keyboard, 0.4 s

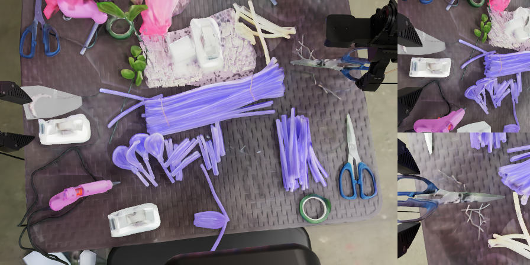R 332 992 327, 0 100 0, 4 0 100, 76. L -320 920 196, 42 91 5, 12 0 -99, 65. Camera 1055, 0 98 18, 100 0 0

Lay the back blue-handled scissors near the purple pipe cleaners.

R> a25 r22 s34 e10 x40
